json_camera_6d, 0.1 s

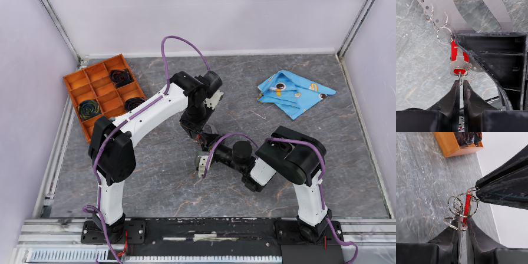R 8 14 989, -85 -42 33, 21 -83 -51, 8. L -12 7 938, 12 36 93, 84 46 -28, 3. Camera 955, -4 -49 -87
{"right": {"position": [0.008, 0.014, 0.989], "rotation": [-0.491, 0.363, -0.792, 0.210, -0.833, -0.512], "gripper": 0.008}, "left": {"position": [-0.012, 0.007, 0.938], "rotation": [0.524, -0.814, 0.251, 0.844, 0.455, -0.284], "gripper": 0.003}}

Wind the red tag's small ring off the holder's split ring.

{"right": {"position": [0.009, 0.006, 0.982], "rotation": [-0.517, 0.473, -0.713, 0.155, -0.768, -0.622], "gripper": 0.000}, "left": {"position": [-0.012, 0.007, 0.938], "rotation": [0.524, -0.814, 0.251, 0.844, 0.455, -0.284], "gripper": 0.000}}
